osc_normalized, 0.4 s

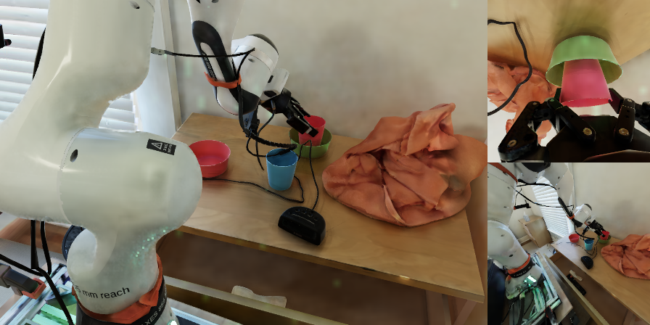R 672 -114 75, 34 -68 -65, 89 45 0, 77. Camera -248 -289 630, 74 31 -60, 38 -93 0

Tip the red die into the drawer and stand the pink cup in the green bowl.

[-0.011, 0.003, -0.011, 0.011, 0.003, -0.008, -1.00]
